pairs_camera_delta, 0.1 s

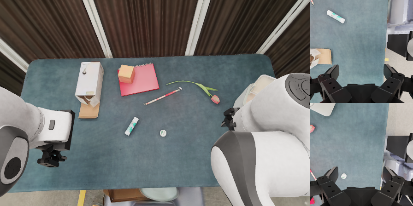R 222 112 551, 1 40 92, 5 92 -40, 85. L -271 120 547, 1 39 92, 3 92 -39, 85. Camera 866, -1 -40 -92

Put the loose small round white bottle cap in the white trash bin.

R: position x=-5 y=+0 z=+6 rotation rx=+0.0 ry=-0.2 rz=-0.3 grip=-27
